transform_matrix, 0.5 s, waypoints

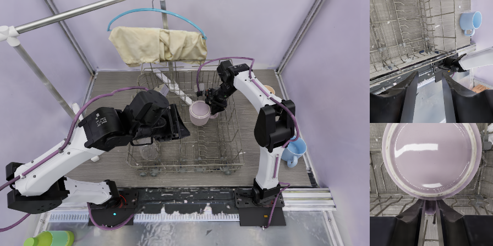R 376 -130 119, -5 52 -85, 100 -2 -8, 16. L 156 11 327, 49 -56 -67, -13 -80 58, 37. Camera -112 -6 856, 50 1 -87, -1 -100 -1
right matrix: 0.057 0.997 -0.055 0.376 0.855 -0.020 0.517 -0.130 0.515 -0.076 -0.854 0.119; gripper: 0.016
left matrix: 0.865 -0.127 0.485 0.156 0.196 -0.805 -0.560 0.011 0.462 0.580 -0.671 0.327; gripper: 0.037

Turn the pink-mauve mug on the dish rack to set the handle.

right matrix: -0.003 0.999 -0.039 0.387 0.852 0.023 0.523 -0.132 0.524 -0.031 -0.851 0.113; gripper: 0.036
left matrix: 0.865 -0.126 0.485 0.156 0.197 -0.804 -0.560 0.011 0.461 0.580 -0.671 0.327
